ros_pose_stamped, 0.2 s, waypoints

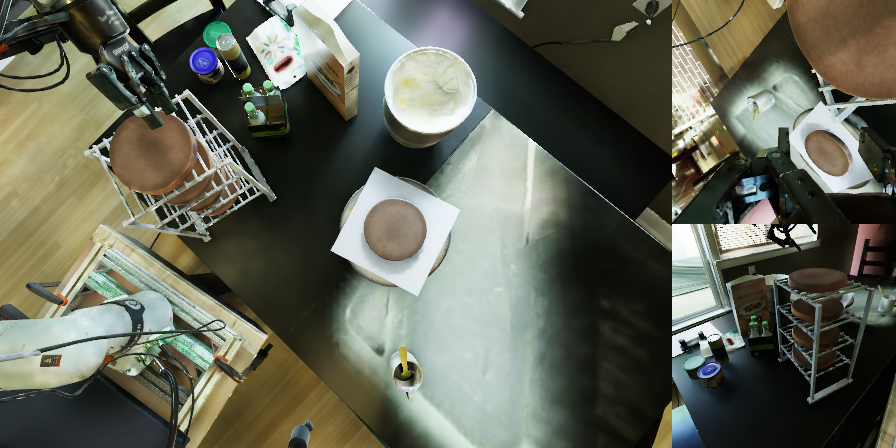R 462 12 472, -35 -61 -71, 61 42 -67, 55. Camera 430 -375 968, 7 9 -99, 54 -84 -4
pose: {position: {x: 0.4620, y: 0.0121, z: 0.4725}, orientation: {x: -0.378, y: -0.842, z: 0.382, w: 0.038}}
gripper: {position: 0.0550}

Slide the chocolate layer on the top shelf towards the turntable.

pose: {position: {x: 0.4614, y: 0.0877, z: 0.4727}, orientation: {x: -0.305, y: -0.820, z: 0.482, w: 0.046}}
gripper: {position: 0.0551}
